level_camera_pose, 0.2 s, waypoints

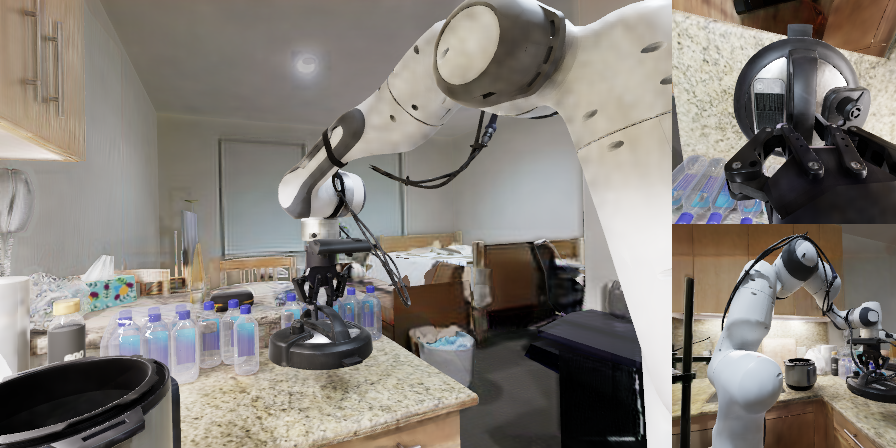R -37 208 761, 1 100 -2, -86 0 -52, 30. Camera 399, 0 0 100, 100 3 0
R491552440501600498414500448030

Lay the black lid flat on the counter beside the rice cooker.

R496563445500600499415500448000
